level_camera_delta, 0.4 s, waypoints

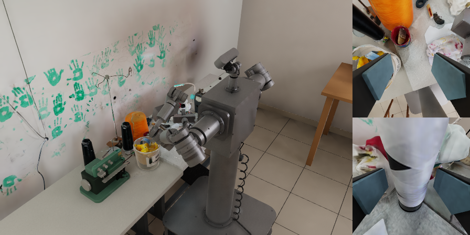R 47 1258 1877, -6 34 94, 100 0 7, 67. L -82 1080 1536, -21 93 31, 82 0 57, 56. Camera 1314, 0 56 83, 100 0 0

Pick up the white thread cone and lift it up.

R500500500500500500467 L498503498499500500499
